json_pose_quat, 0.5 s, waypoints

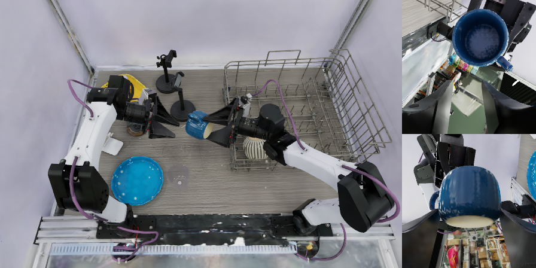R 249 14 273, 32 94 -7, -13 -3 -99, 80. L 237 123 288, 1 -91 -41, 33 -38 86, 39. Camera -173 32 968, 50 1 -87, -1 -100 -1
{"right": {"position": [0.249, 0.014, 0.273], "rotation": [0.678, -0.714, 0.158, -0.074], "gripper": 0.080}, "left": {"position": [0.237, 0.123, 0.288], "rotation": [0.538, 0.827, 0.142, -0.085], "gripper": 0.039}}

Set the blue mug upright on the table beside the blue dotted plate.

{"right": {"position": [0.238, 0.015, 0.305], "rotation": [0.716, -0.682, 0.112, -0.096], "gripper": 0.040}, "left": {"position": [0.239, 0.122, 0.293], "rotation": [0.549, 0.820, 0.140, -0.084], "gripper": 0.040}}
